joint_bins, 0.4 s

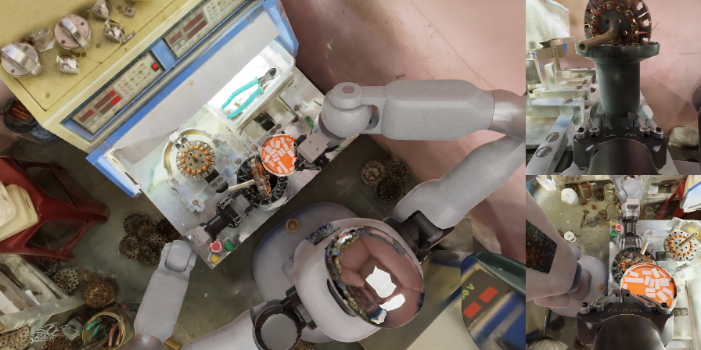R joints -73 -50 74 120 85 -36 -61, 270 -47 301, -4 35 -94, 99 14 1, 4. L joints 145 13 -73 -115 -56 -22 30, 305 81 44, 13 -93 -35, -99 -14 0, 45. Camera 189 106 1344, 11 -7 -99, -57 -82 -1

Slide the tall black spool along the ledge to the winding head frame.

128 128 128 128 128 128 128 0 132 142 125 124 126 132 112 111
